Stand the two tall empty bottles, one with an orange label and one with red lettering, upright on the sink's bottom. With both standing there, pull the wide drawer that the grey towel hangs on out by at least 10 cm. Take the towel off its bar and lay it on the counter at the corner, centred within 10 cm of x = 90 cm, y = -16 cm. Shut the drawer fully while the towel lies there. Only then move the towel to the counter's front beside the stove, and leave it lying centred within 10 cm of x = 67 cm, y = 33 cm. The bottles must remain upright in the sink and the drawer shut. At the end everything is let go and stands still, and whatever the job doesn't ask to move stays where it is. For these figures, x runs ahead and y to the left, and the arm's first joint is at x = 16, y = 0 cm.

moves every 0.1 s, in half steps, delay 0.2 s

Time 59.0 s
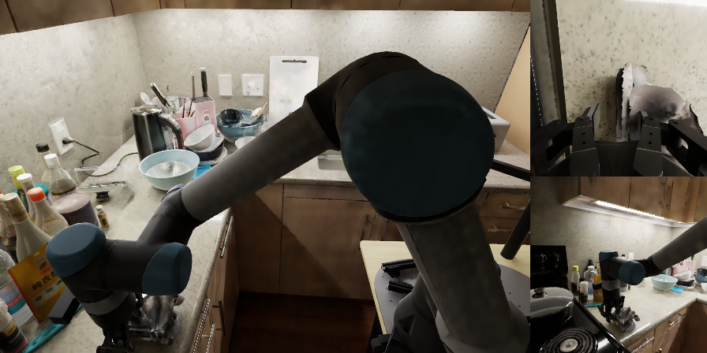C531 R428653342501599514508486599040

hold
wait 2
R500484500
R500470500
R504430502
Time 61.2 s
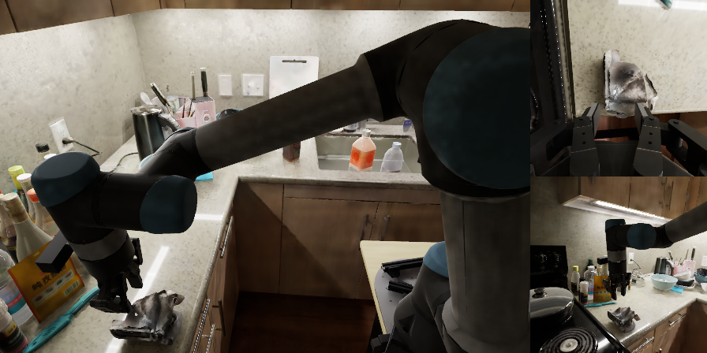C531 R433624344501599514508486599040

hold
hold
hold
hold
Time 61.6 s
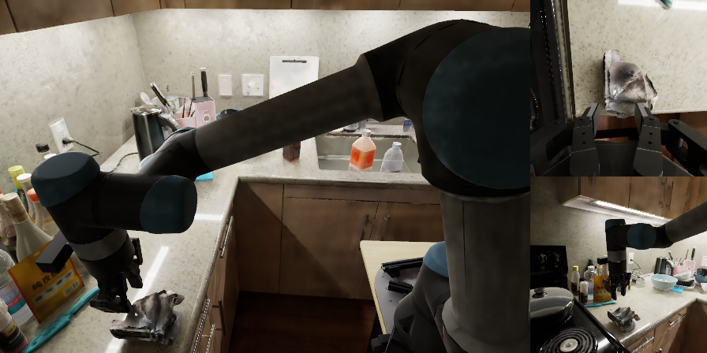C531 R433624344501599514508486599040

done
